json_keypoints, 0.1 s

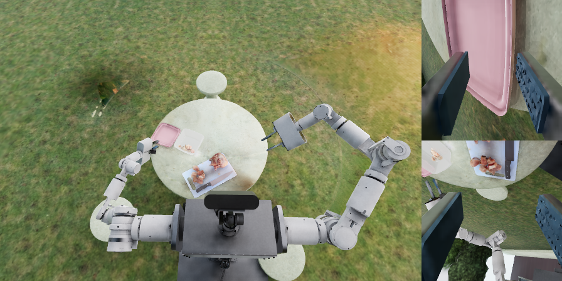R 435 -216 344, -13 68 -72, -88 -42 -24, 51. L 589 448 56, 72 -34 -60, -54 26 -80, 34. Camera -121 42 1355, 50 3 -87, 2 -100 -2
{"right": {"points": [450.1, -297.5, 431.1, 465.8, -201.3, 352.7, 403.8, -230.5, 336.1]}, "left": {"points": [502.4, 488.9, 127.8, 574.5, 454.4, 34.3, 603.6, 440.8, 77.3]}}

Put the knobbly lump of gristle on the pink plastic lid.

{"right": {"points": [450.1, -297.5, 431.0, 465.5, -201.4, 352.6, 404.1, -230.4, 336.1]}, "left": {"points": [501.5, 489.7, 138.5, 564.3, 459.5, 31.3, 612.0, 437.1, 101.7]}}
